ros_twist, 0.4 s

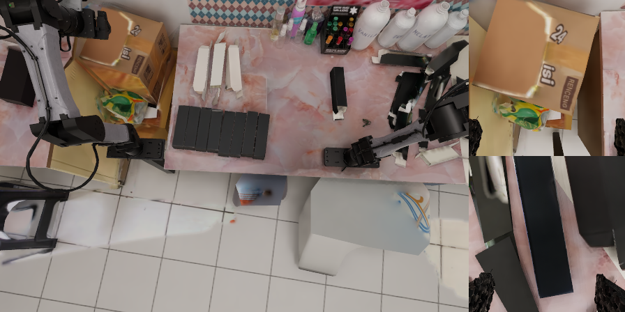R 155 -758 106, 33 -19 -92, -58 -81 -4, 71. L 274 444 329, 50 2 -87, -1 -100 -2, 94. Camera -204 20 987, 19 1 -98, 5 -100 0

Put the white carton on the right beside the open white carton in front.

right_twist: {linear: {x: -0.185, y: 0.054, z: -0.059}, angular: {x: -0.14, y: -0.11, z: -0.86}}
right_gripper: {position: 0.084}
left_twist: {linear: {x: 0.000, y: 0.000, z: 0.000}, angular: {x: 0.00, y: 0.00, z: 0.00}}
left_gripper: {position: 0.094}
